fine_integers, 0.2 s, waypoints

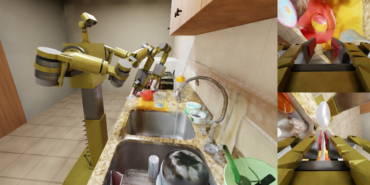R 343 10 392, -41 17 -90, -72 54 43, 7. L 484 207 396, -35 -17 -92, 83 -51 -22, 41. Camera 475 -983 763, -9 93 -34, 100 10 0
34325,1005,39219,12833,-24949,-5026,728,48446,20737,39595,-26337,-15346,6152,4106

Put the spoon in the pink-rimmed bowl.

34111,1079,39432,12667,-24984,-5148,160,48452,20730,39598,-26342,-15343,6150,4284
